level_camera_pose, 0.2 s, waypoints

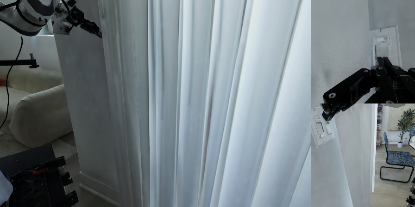R -263 49 953, 58 60 54, -67 -2 74, 2. Camera 501, -1 40 92, 100 2 0
R434512488558560554433498574002

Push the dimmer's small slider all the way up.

R426505480560560552434500575043
